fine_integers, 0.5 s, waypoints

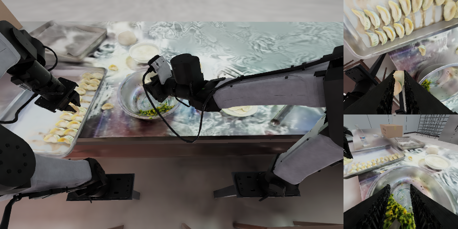R 322 123 166, 54 76 -36, 81 -58 -1, 42. L 226 369 147, 10 -2 -99, 91 -39 10, 19. Camera -59 51 541, 54 -2 -84, -2 -100 1
32175,12260,16593,-19920,-10118,-13481,4246,22553,36886,14740,25589,16867,1120,1929

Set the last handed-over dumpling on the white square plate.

27105,17467,18088,-18719,-10473,-13818,4348,27166,31814,16335,26322,16564,294,1708
